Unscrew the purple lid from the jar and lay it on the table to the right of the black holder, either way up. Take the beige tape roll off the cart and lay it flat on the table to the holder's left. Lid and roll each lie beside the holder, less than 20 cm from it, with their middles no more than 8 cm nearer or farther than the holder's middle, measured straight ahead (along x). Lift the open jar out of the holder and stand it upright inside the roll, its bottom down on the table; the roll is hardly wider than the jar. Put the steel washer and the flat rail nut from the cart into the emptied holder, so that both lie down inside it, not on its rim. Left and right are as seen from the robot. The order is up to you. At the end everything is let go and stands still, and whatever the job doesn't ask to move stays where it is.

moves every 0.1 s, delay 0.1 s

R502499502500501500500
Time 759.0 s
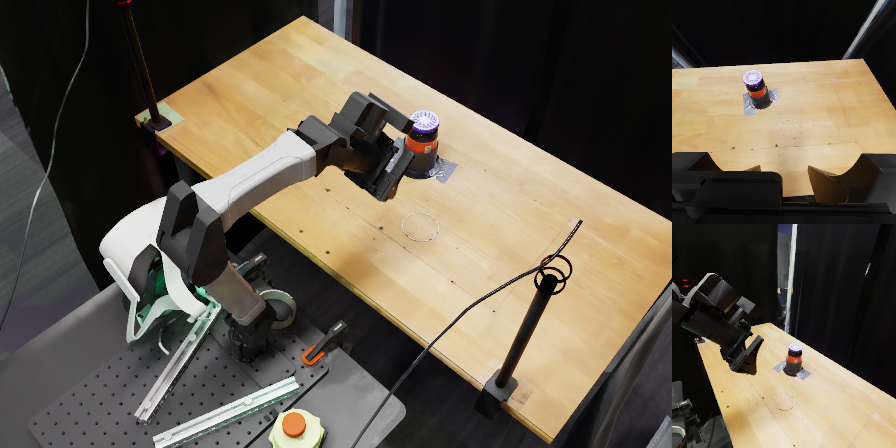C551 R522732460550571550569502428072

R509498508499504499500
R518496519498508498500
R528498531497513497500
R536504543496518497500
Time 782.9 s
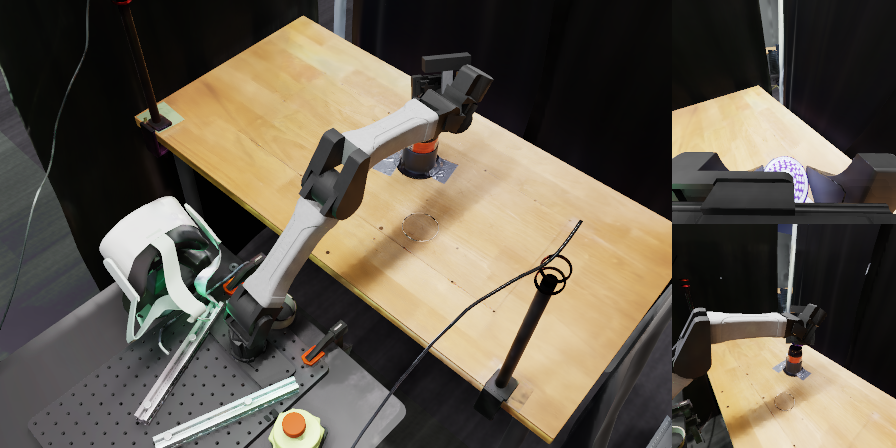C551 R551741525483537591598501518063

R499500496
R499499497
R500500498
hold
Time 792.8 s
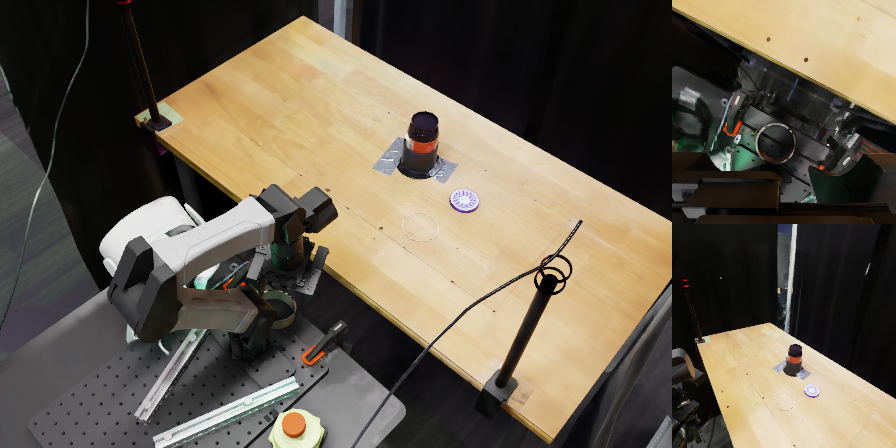C551 R476766419496598519596509472074

hold
hold
hold
hold
R508512503499500500460
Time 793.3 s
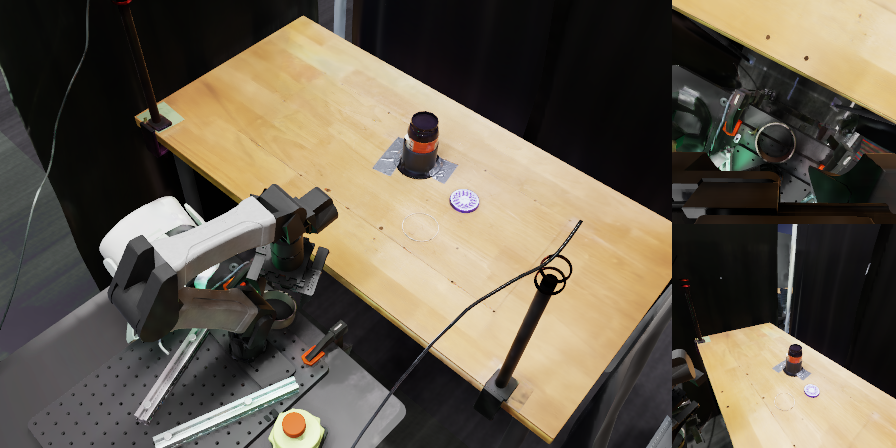C551 R476767419495598518596510472067

R516525505497500500460
R519526507497500499471
R523526512501499495493
R525525516504499492509
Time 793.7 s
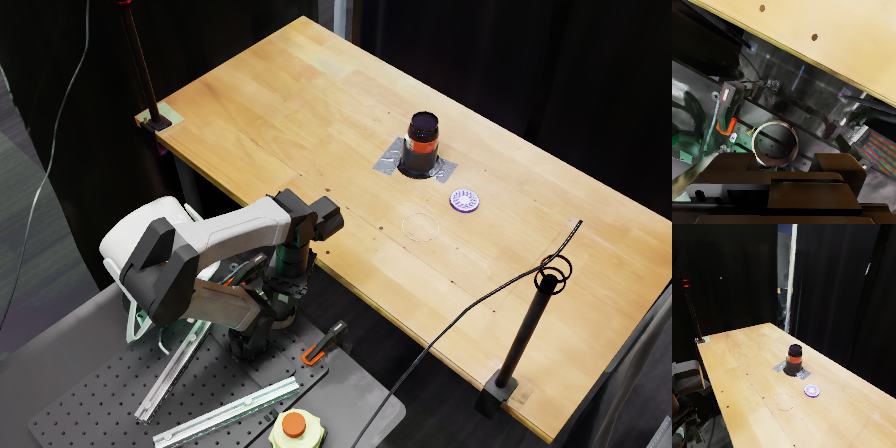C551 R476774418487599509595515471033

R522527516505499491500
R518527515505499493500
R517518514506500492500
R517508514506500493500
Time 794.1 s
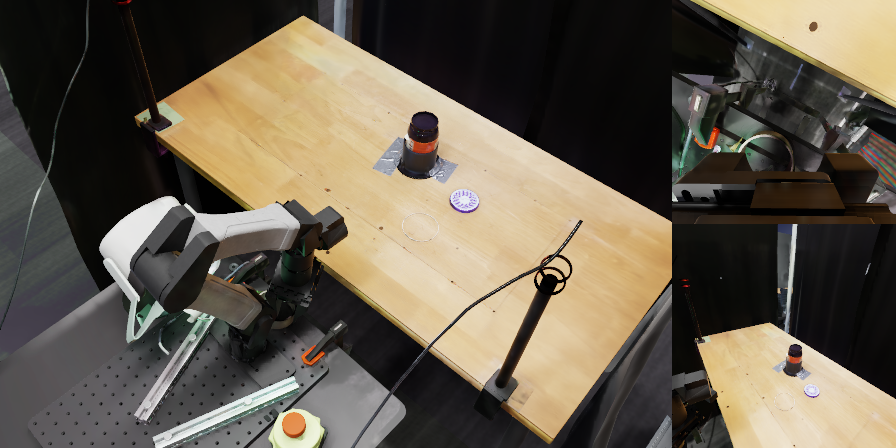C551 R477783418489599509595513471033

R516502514506500493500
R513500512505500494500
R512500510504500495467
R511500509504500495467
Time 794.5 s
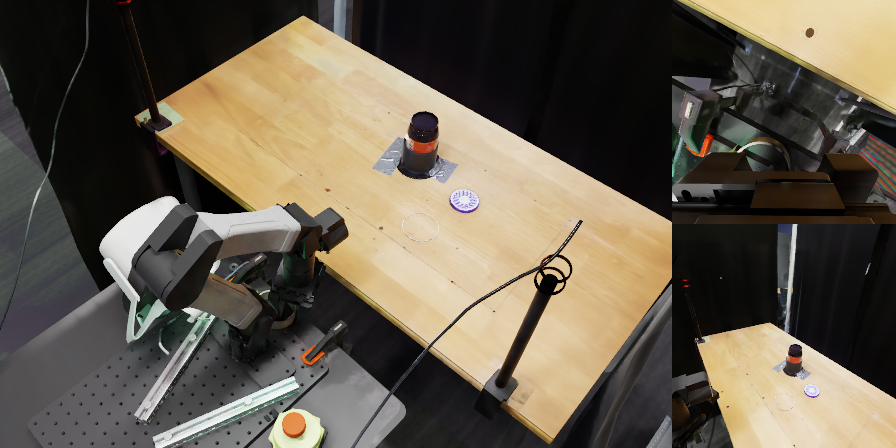C551 R479783420492599511595511472011

R509499508504500496481
R506499505502500497500
R503499503
R502499502
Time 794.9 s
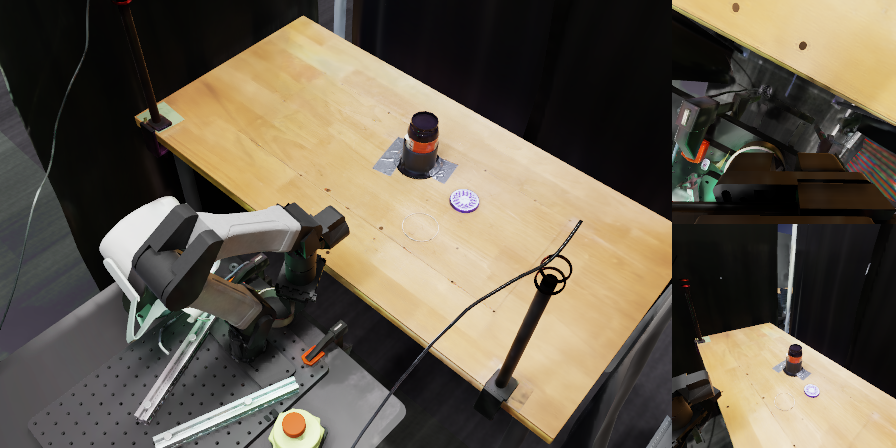C551 R481783421495599513596509472003

R503486503
R505474504
R507462506
R505456504
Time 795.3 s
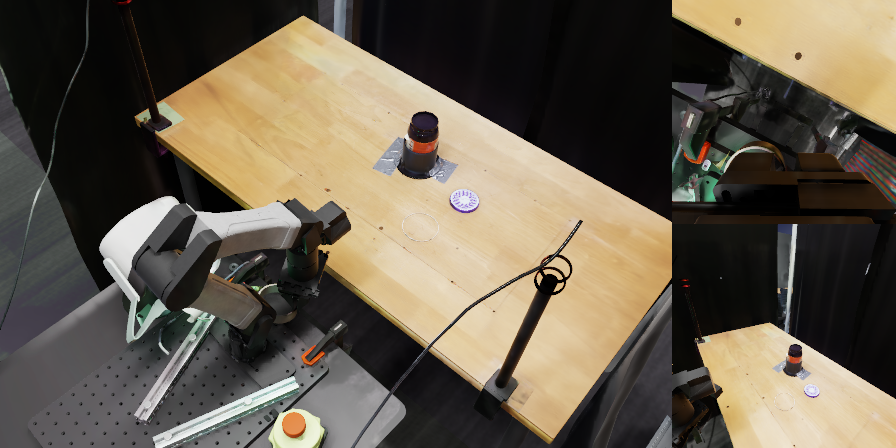C551 R484778424498599515596507473003

R497469497498501503497
R490484491496501505497
R486494488495500506497
R488495490496500506497
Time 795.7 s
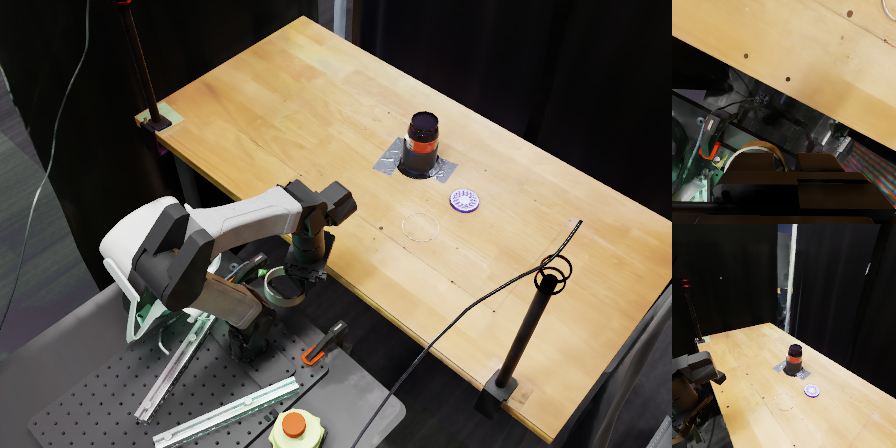C551 R485772425498599516596506473003

R491495492497501505497
R492495493497500504497
R494496495498500503497
R496496498
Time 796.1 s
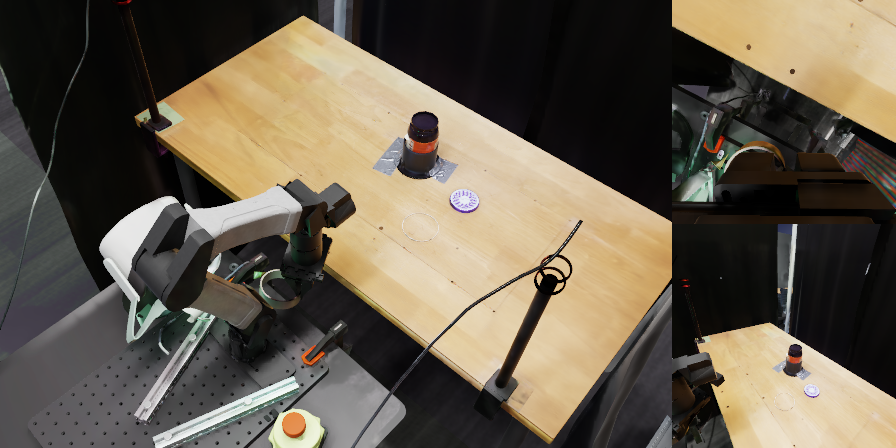C551 R484771424495599513596508472003

R499498499
hold
hold
hold
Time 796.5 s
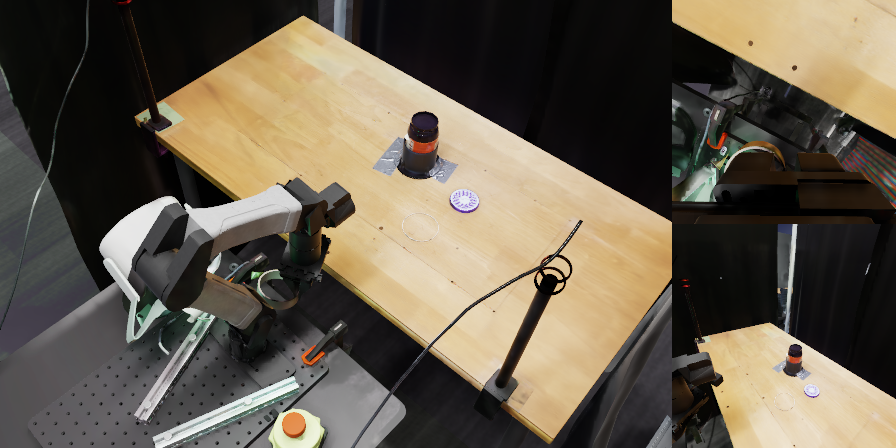C551 R483770424495599513596509472003

R502499502
R506496507
R512492513502500498497
R518488521502501497497
R524486528502501497497
R529484537503502496497
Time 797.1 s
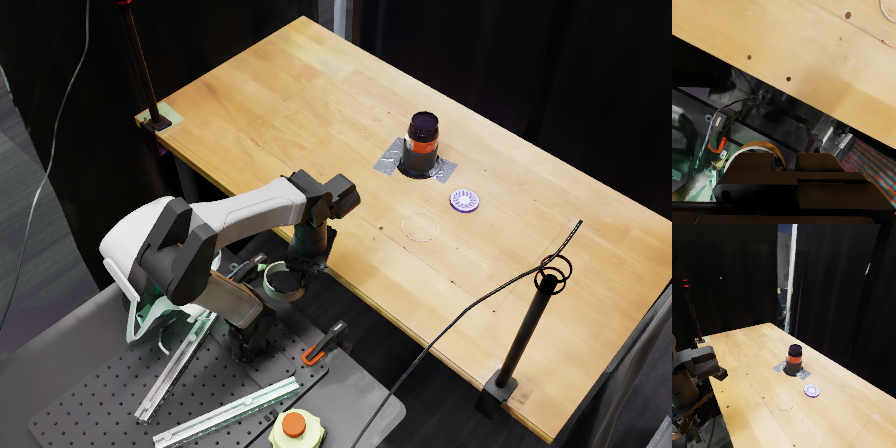C551 R489765430497599515596507472003

R533483546504502496497
R537483554505503495497
R541484562506503494497
R544486568508504493497
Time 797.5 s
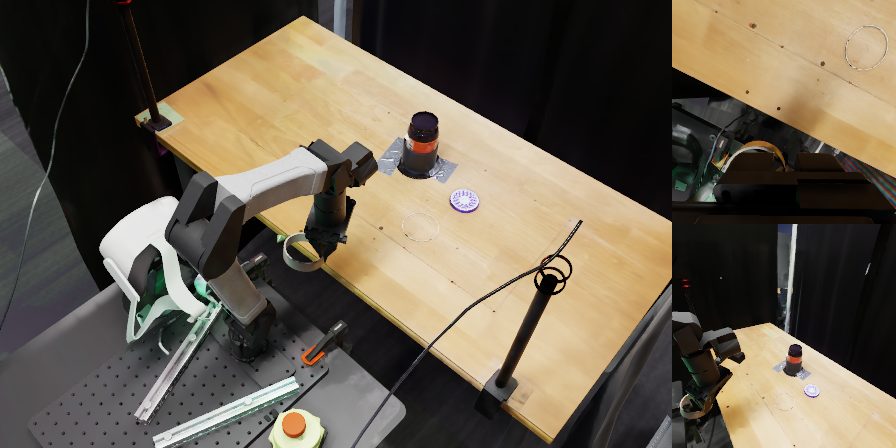C551 R500758446500598519596506472003

R545489575509504492497
R545492581510504492497
R543496586510504492497
R540501588510504492497
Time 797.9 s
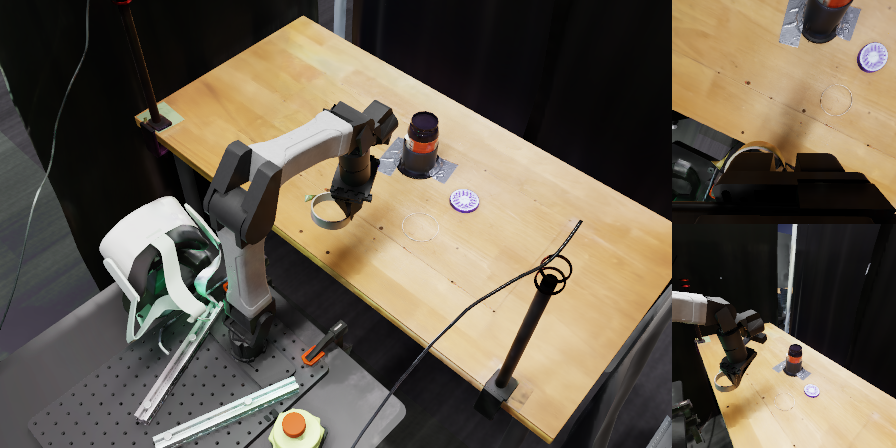C551 R513755470506596526596502471003

R536506589511505493497
R531511589511505493497
R526515588511505494497
R521518586511504495497
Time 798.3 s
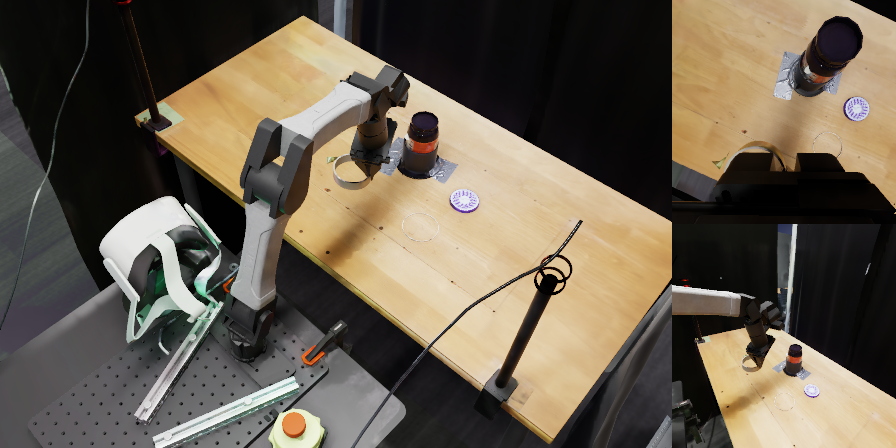C551 R522756496512593535595500469003

R516521583512504496497
R512523577511504496497
R508525571511504497497
R505525565510504497497
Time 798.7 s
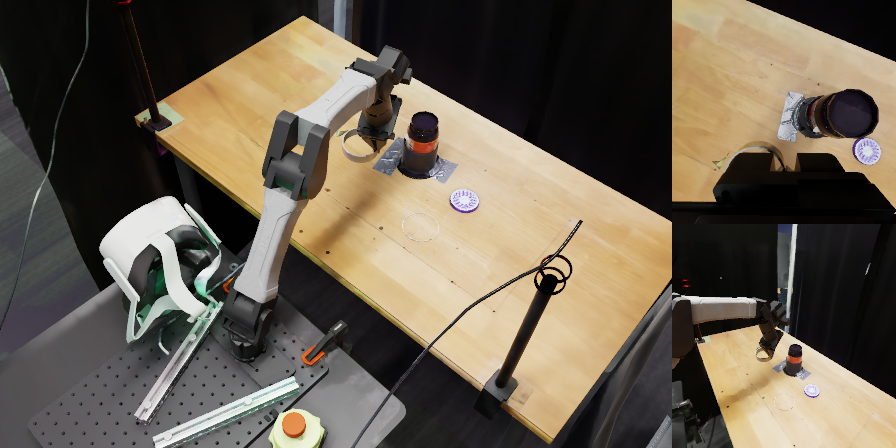C551 R525762518515589543595500467003

R502525558510504497497
R501524550509504498497
R500522542508503498497
R501518535507503498497
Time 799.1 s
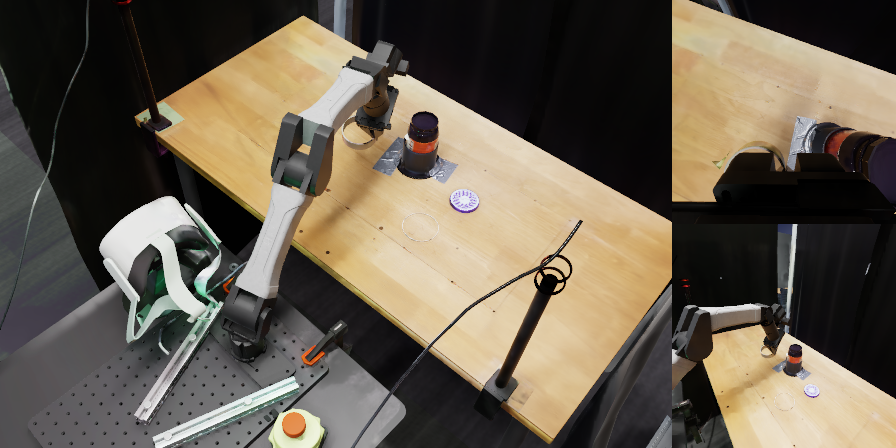C551 R524767531516586548594501466003

R502515527505502498497
R502512520504502498497
R502510515503502499497
R501511511
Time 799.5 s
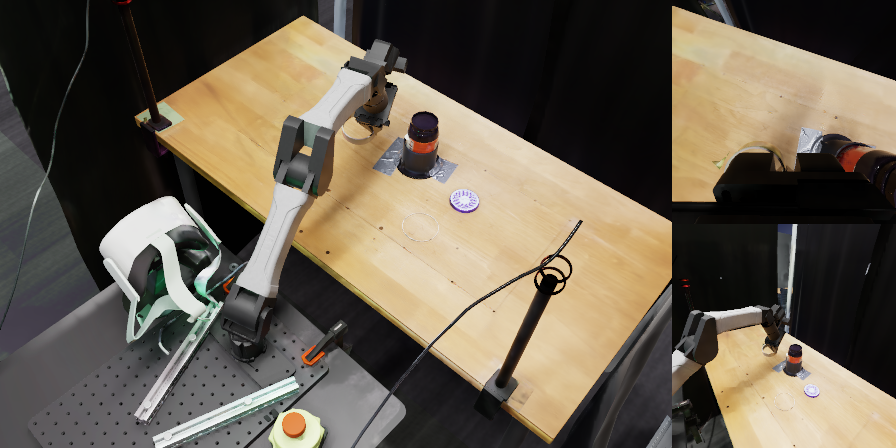C551 R524768534517585550594502465003

R501511510
R500513509
R500514508
R500513508
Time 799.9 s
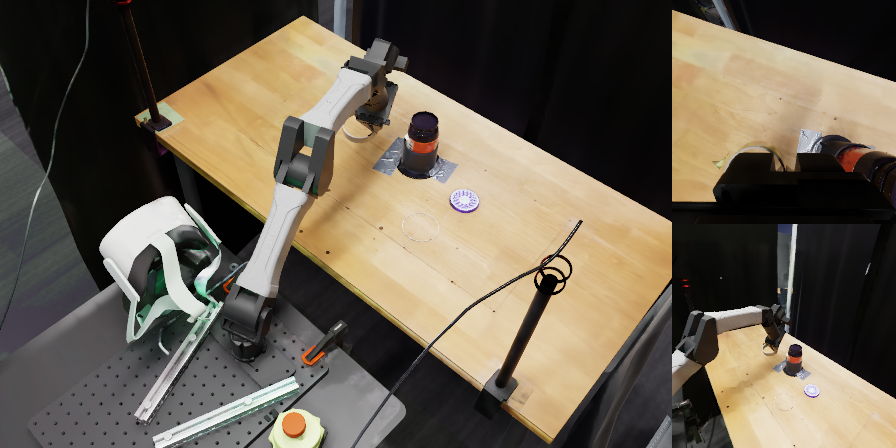C551 R524769535518584551593502464003

R500509506
R500503504
R501499502
hold
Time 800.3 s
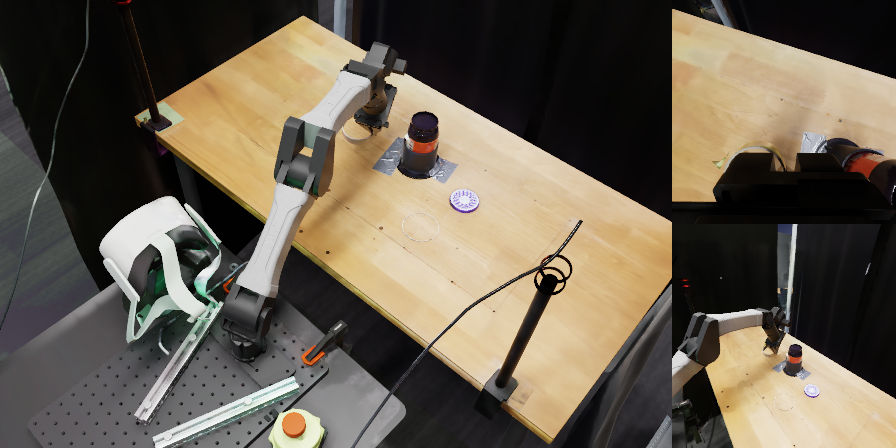C551 R524771537518584551593502464003

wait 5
R501509500
R501517502
R501522503
R501524503
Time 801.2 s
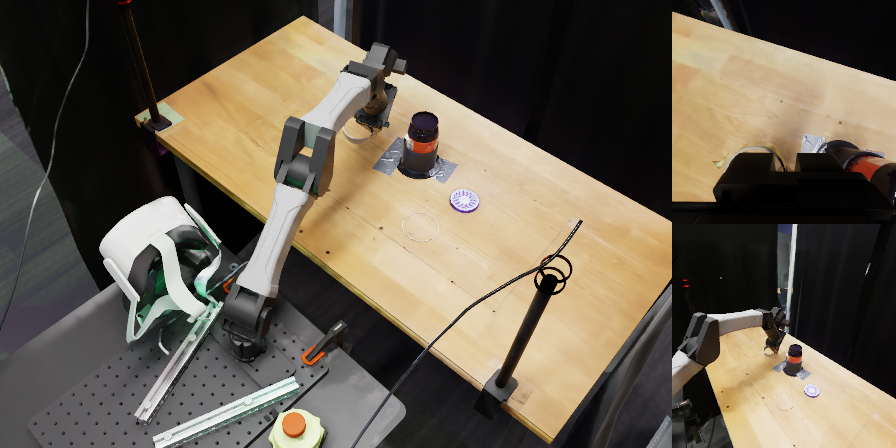C551 R525773537519583552593502464003

R501523503
R501522503
R500517501
R500512500
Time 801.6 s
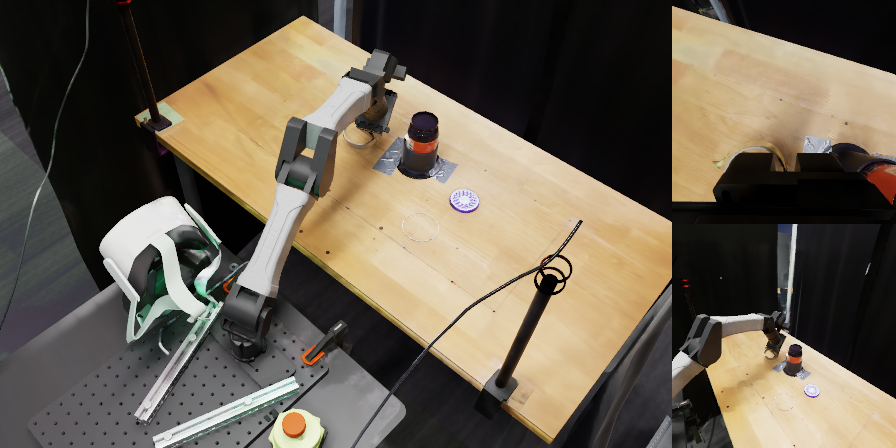C551 R525777538519583552593502464003

R500509499
R500508499
R499508499499500500525
R499508498499500500525
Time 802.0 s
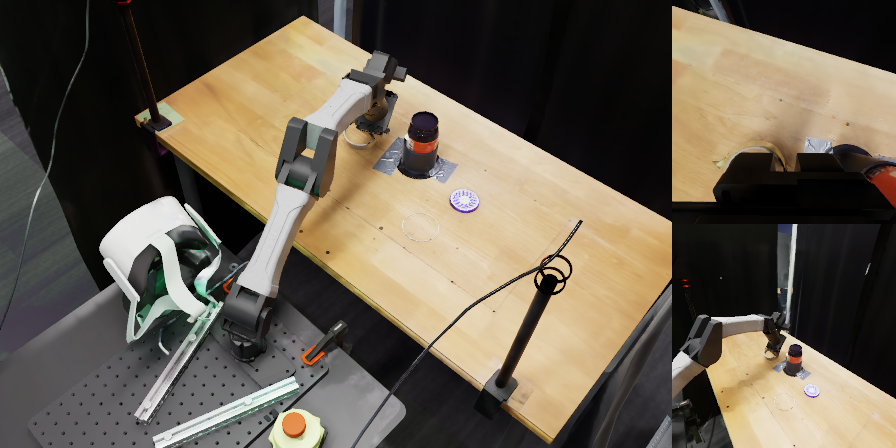C551 R525778538519583552593501464016

R499507498499500500522
R499503499
hold
R500498501
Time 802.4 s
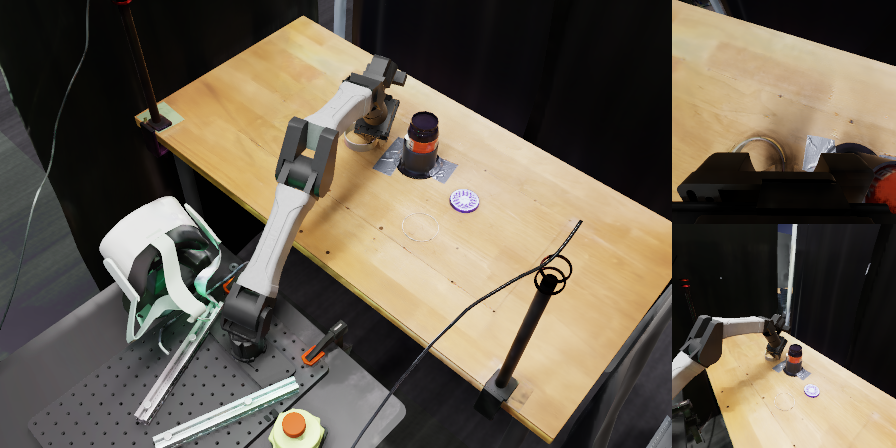C551 R525780538519584551593501464028

R500498501
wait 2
R499485500502499499500
R499472500505499498500
R499460499508499497500
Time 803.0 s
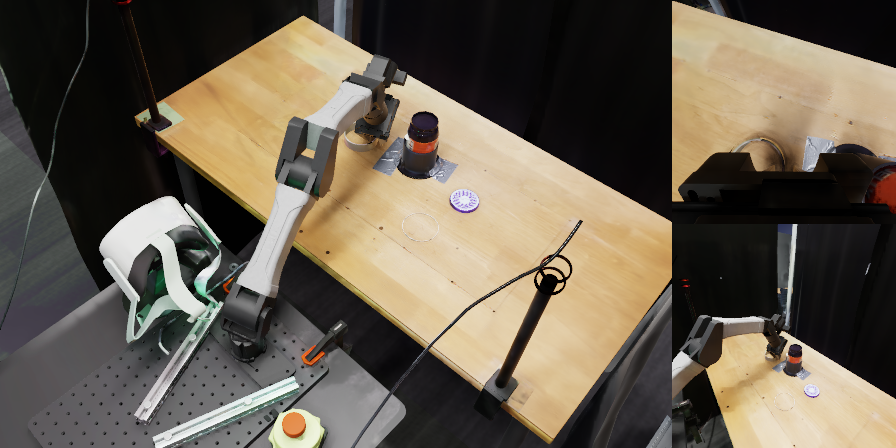C551 R525781537519584551593501464028

R499444499511499496500
R495430489516499494500
R492425479519499492500
R494438484517499493500
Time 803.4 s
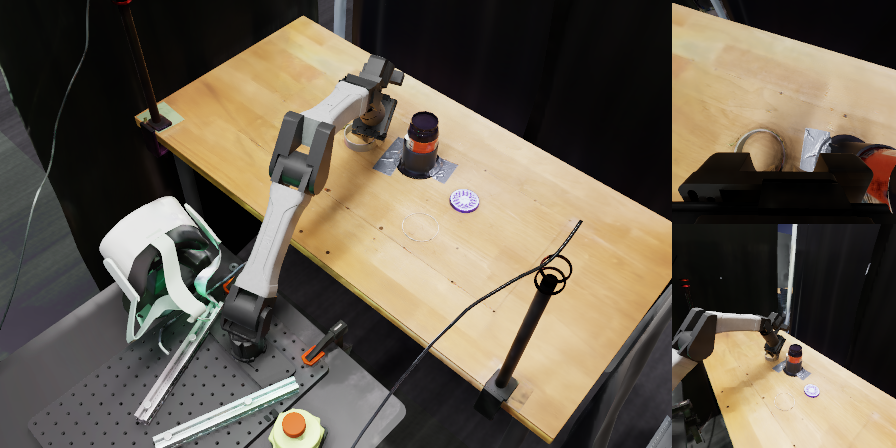C551 R521773530520582553593501464028

R503450502515499494500
R508466514512499495500
R505481507507499498500
R503485503504499499500
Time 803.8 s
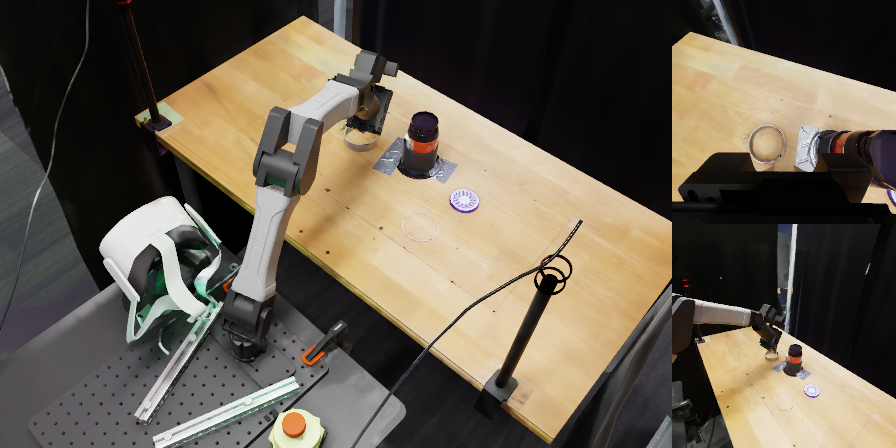C551 R521764530524575561593500464028

R502486502504500499500
R500487502503499499500
R500487502503499500500
R500488501
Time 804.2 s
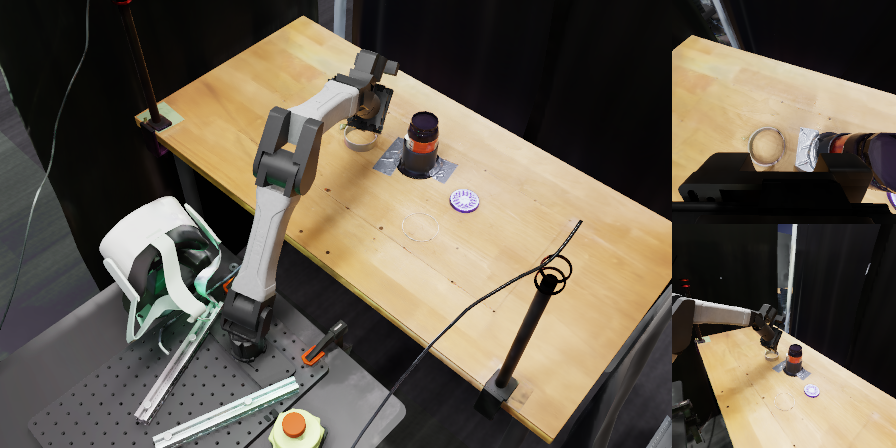C551 R522764530524575562593500464028

R499489501
R500490500
R500493500
R501497500
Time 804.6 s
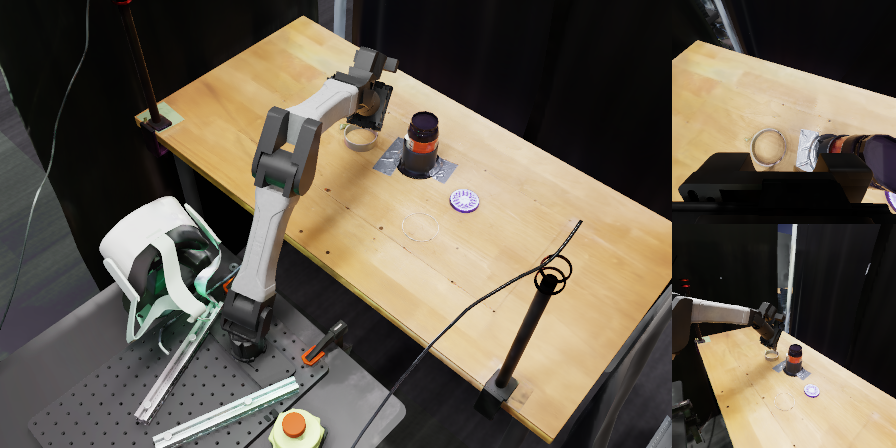C551 R521760531524573564594501465028

hold
R501502499
R502502499
R502502499
R501502499
R501502499
R501502499
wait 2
R504497494500502499500
R514486479502505498500
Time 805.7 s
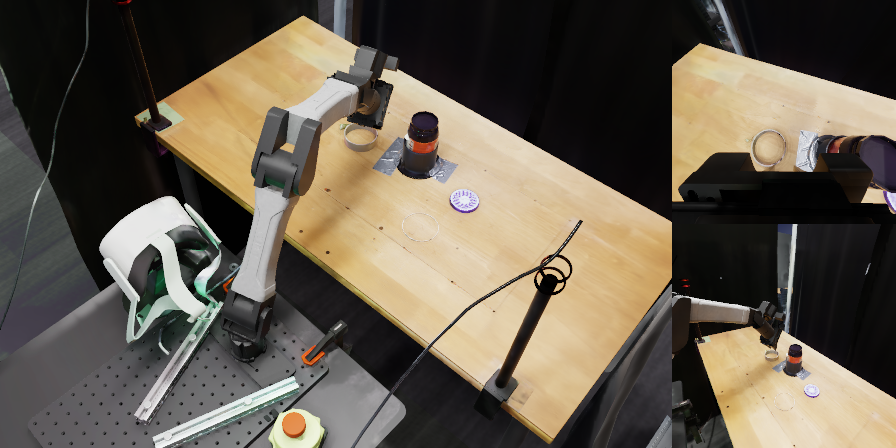C551 R521760531524573564593501465028

R526472458506510497500
R534459436509515495500
R536452429512517493500
R530456439513516492500
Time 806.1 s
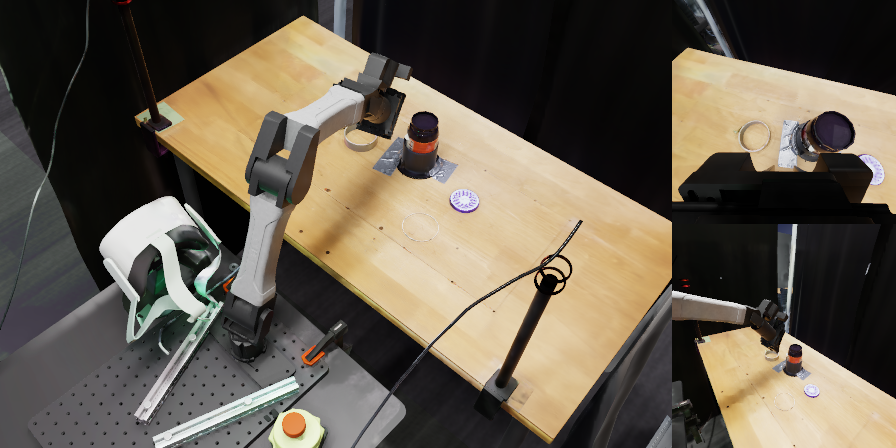C551 R532748509536568564587501451028

R518472460510511493500
R507492483506506496500
R501508496502503499500
R499515500
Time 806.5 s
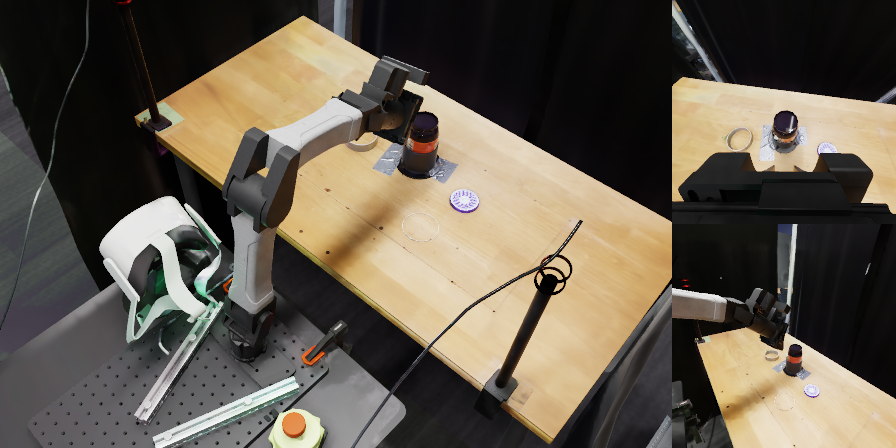C551 R535740502543561567584500446028

R498514499
R499512500
R499513500
R498511499
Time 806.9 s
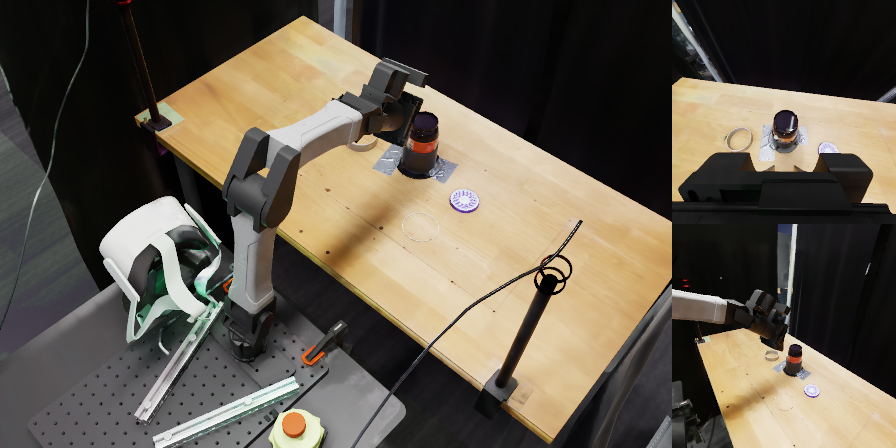C551 R535742502542561567584501446028

R499507500
R500503501
hold
hold
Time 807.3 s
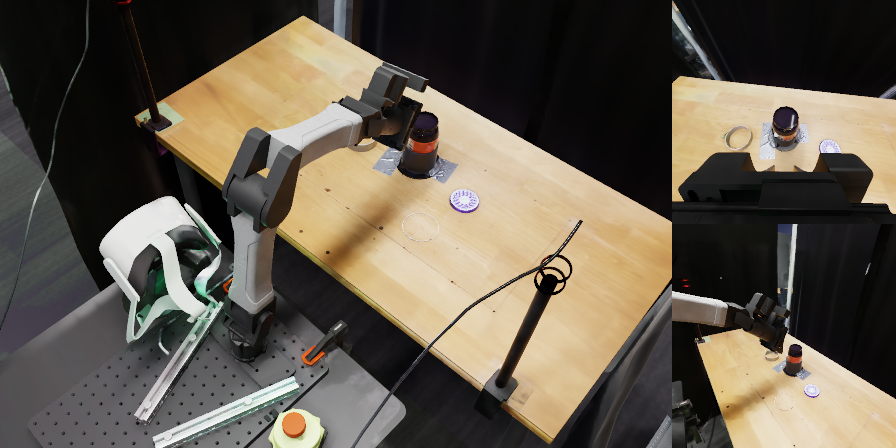C551 R535743502543561567583501445028

R501501499
R500502499
hold
hold
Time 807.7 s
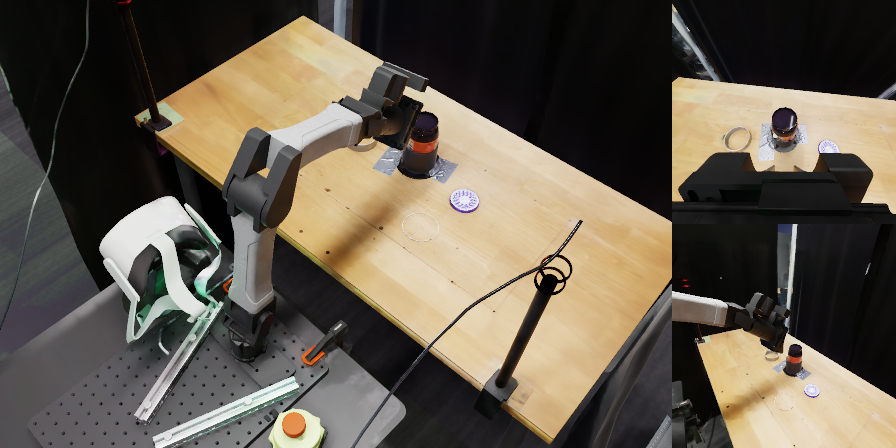C551 R535743502544561566583501444028

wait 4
R508506511504500497540
R516510523509500493540
R519512527511500492533
R523515533513500491511
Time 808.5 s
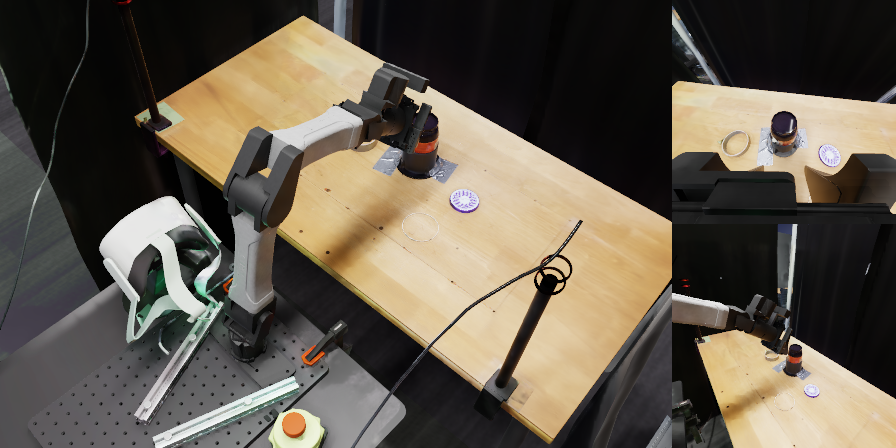C551 R538745505546555569583500444072

R525511536514500490500
R523505535515500490500
R521500533512500492500
R518498529510500494500
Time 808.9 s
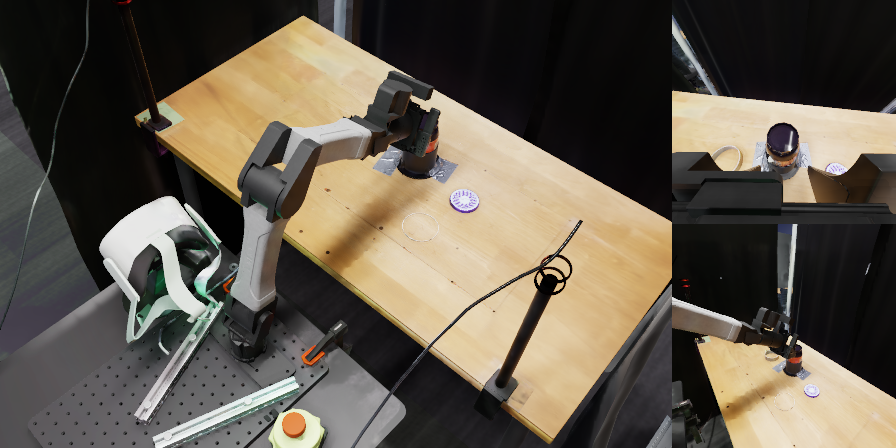C551 R545752514550544574583500444072

R516496527508500495500
R514491524507499495500
R513485523506499496500
R511483521505499496500
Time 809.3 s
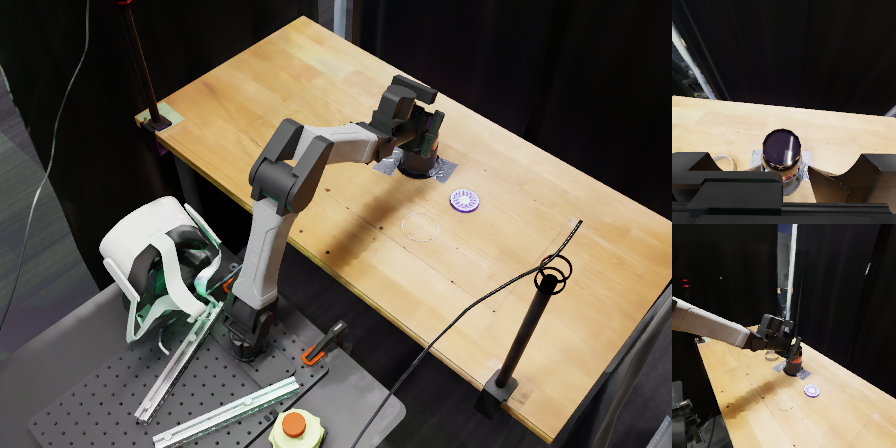C551 R547755517551542575583500444072

R510485520505499497500
R508491518503499498500
R507496517
R507497517
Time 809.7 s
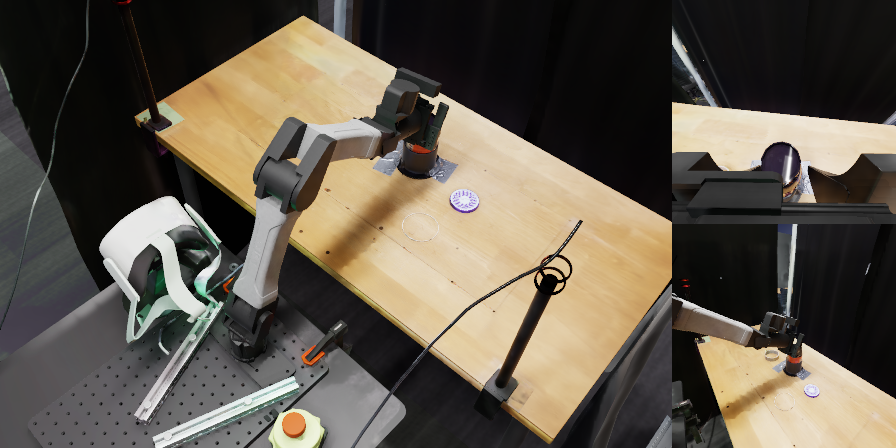C551 R550752521552539576583500444072

R506497514
R504497511
R502497508
R502497508
